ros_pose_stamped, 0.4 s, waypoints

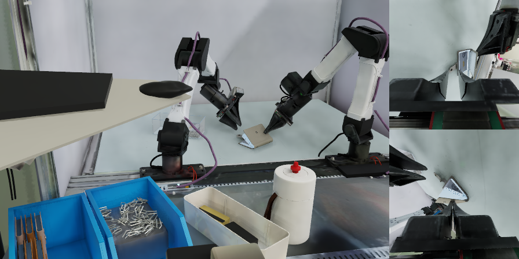R 225 -71 49, 25 62 -74, -33 -67 -67, 0. L 313 20 47, -31 -73 -61, -61 -34 71, 24. Camera -1033 393 534, 93 -14 -35, -15 -99 0
right_pose: {position: {x: 0.2246, y: -0.0707, z: 0.0491}, orientation: {x: -0.912, y: 0.201, z: -0.058, w: 0.354}}
right_gripper: {position: 0.0000}
left_pose: {position: {x: 0.3134, y: 0.0199, z: 0.0469}, orientation: {x: 0.817, y: -0.371, z: 0.008, w: 0.441}}
left_gripper: {position: 0.0239}

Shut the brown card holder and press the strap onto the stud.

right_pose: {position: {x: 0.2379, y: -0.0632, z: 0.0454}, orientation: {x: -0.917, y: 0.132, z: -0.048, w: 0.373}}
left_pose: {position: {x: 0.3094, y: 0.0232, z: 0.0307}, orientation: {x: 0.820, y: -0.362, z: -0.012, w: 0.444}}
left_gripper: {position: 0.0245}
